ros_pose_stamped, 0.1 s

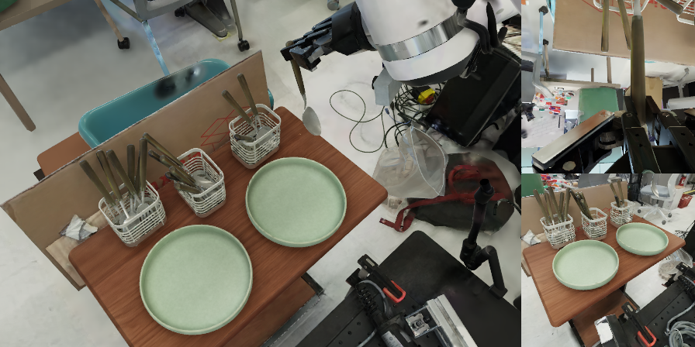R 640 -149 329, 72 24 -66, -29 96 2, 15. Camera 236 252 822, 42 -35 -84, -64 -77 0
pose: {position: {x: 0.6405, y: -0.1486, z: 0.3295}, orientation: {x: -0.131, y: 0.901, z: 0.073, w: 0.408}}
gripper: {position: 0.0150}

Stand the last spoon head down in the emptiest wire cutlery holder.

pose: {position: {x: 0.6948, y: -0.1425, z: 0.3239}, orientation: {x: -0.130, y: 0.860, z: 0.072, w: 0.488}}
gripper: {position: 0.0000}
